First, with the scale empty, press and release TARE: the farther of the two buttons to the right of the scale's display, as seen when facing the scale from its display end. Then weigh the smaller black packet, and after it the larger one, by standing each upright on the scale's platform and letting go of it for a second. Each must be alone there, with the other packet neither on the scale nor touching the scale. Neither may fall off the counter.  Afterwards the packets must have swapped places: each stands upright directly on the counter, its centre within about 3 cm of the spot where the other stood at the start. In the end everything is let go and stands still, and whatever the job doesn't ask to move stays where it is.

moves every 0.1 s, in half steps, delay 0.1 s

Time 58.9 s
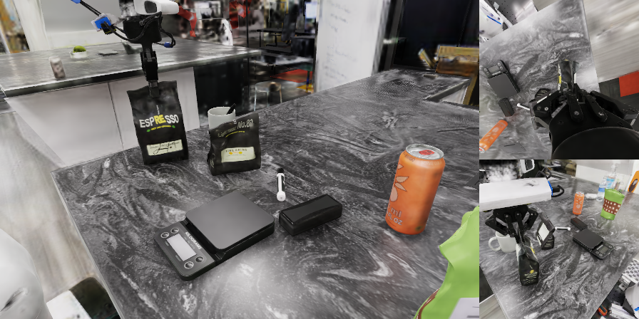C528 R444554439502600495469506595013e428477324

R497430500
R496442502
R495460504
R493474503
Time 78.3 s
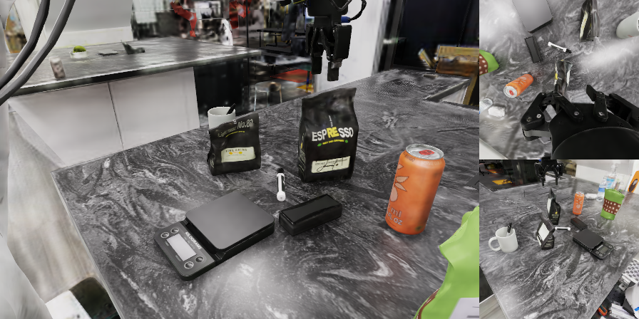C528 R542541416503600498476503597071e456486333

R386496507510488510500
R388504508511488508500
R391516507513488507500
R394524507513488507500
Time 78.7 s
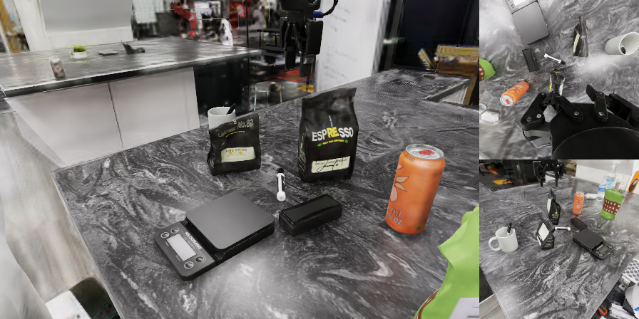C528 R527540417500600501471499596071e448481327

R396534506513486507500
R398538508514486508500
R401544507515484506500
R408542507515484506500
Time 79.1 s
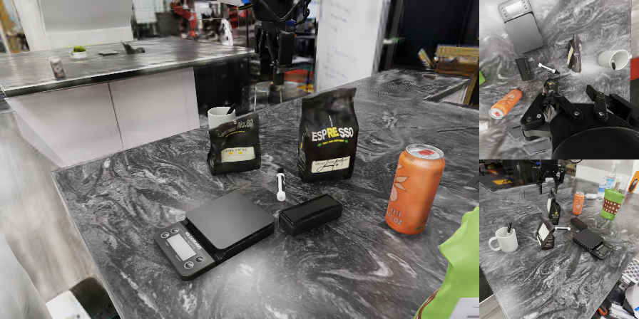C528 R514544418497600506467494594071e440477321

R430532504511488505500
R438526504511488505500
R445520507511488505500
R449518510511488505500
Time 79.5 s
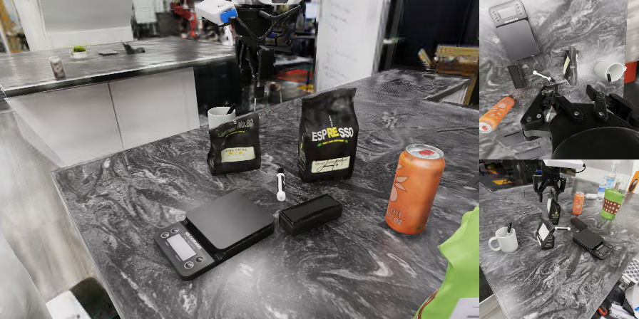C528 R504549418496599509464490593071e434476316

R453516510509490504500
R463510510508492503500
R467506511508492503500
R471504513508492503500
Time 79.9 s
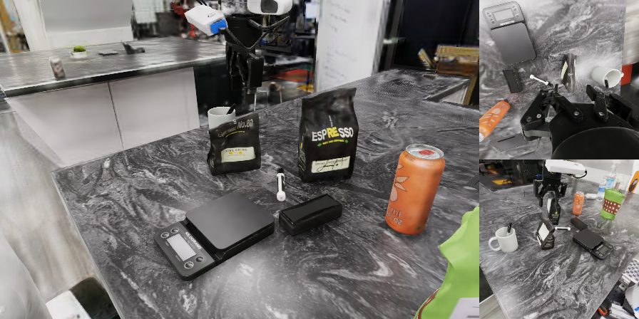C528 R499552417495599511462487591071e431475314

R472504514508492506500
R472506514508492506500
R472506514506492505500
R475504514508492503500
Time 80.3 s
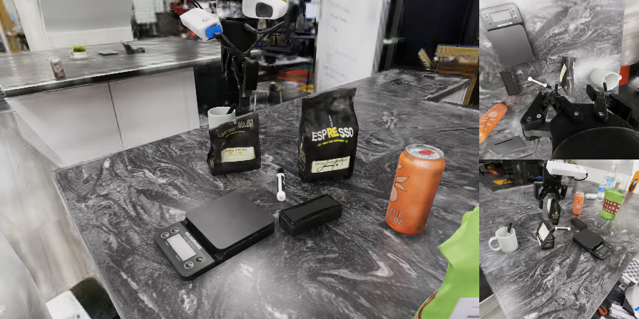C528 R496554417494599513461486591071e430475313

R478500514508492503500
R482496514506494505500
R485494514505494504500
R488494513505494504500
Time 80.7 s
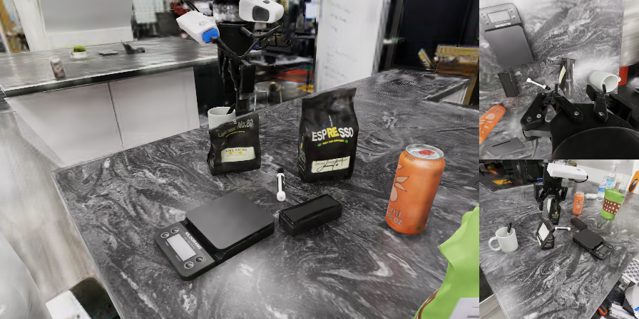C528 R495555417494599514460485590071e429475312

R489496515505494504500
R491496513503496502500
R496498509
R498498506
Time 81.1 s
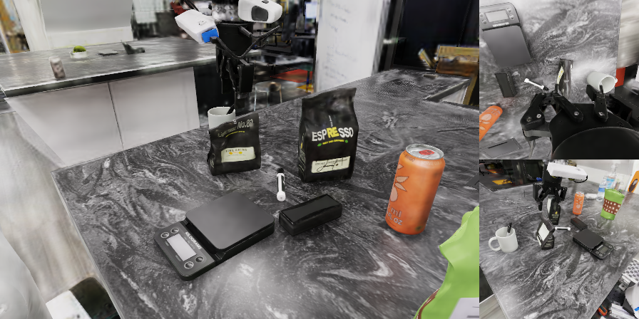C528 R493554419492599515459483589071e429475312

R499498504
hold
hold
hold
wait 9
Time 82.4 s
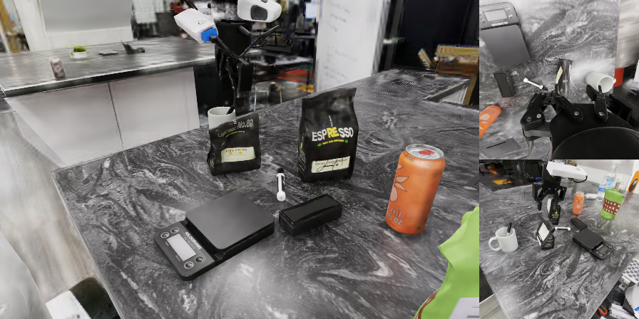C528 R493554419492598516458483589071e429475312

R502520501
R503538502
R503560502
R503576500
R499580494
R497576493
